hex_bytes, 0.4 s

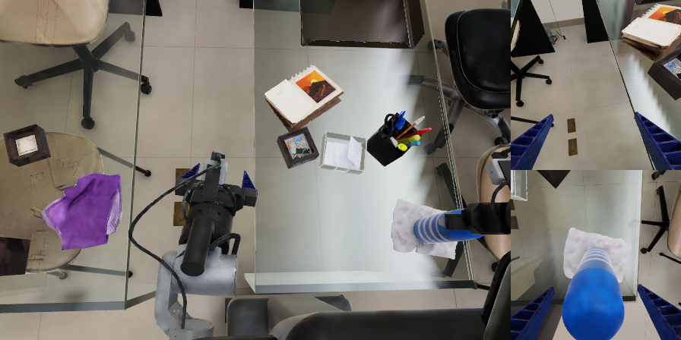R 473 676 77, 0 99 15, 100 0 1, 103. L -28 756 195, 10 59 80, 99 1 -14, 103. Camera 841, 6 97 25, 100 -6 0

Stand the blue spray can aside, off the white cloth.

7CF802886800800800000800800800800800800000
